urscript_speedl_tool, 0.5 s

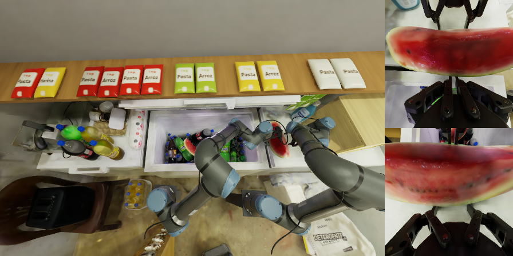R 693 1097 354, -27 96 -2, -7 0 100, 80. L 535 1085 346, 42 91 3, 7 0 -100, 10. Camera 1627, -2 92 38, 100 2 0

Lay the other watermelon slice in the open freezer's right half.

speedl(in_tool([0.001, 0.002, 0.001, -0.01, 0.00, -0.04]), a=5) # right
rq_move(23) # right
speedl(in_tool([0.002, 0.000, 0.001, 0.00, 0.00, 0.00]), a=5) # left
rq_move(228) # left
